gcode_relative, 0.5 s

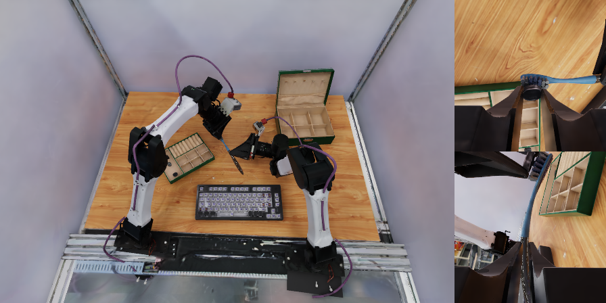R 359 17 98, 12 99 4, 32 0 -95, 9. L 419 82 122, 16 -41 -90, -77 -62 15, 19. Camera -146 -47 954, 50 9 -86, 13 -99 -3

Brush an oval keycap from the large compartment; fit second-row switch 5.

T1 G91 G1 X0.0 Y0.0 Z0.0 A0.0 B0.0 C0.0 S0.0
T2 G91 G1 X0.2 Y-0.1 Z0.0 A0.2 B0.1 C0.8 S0.0
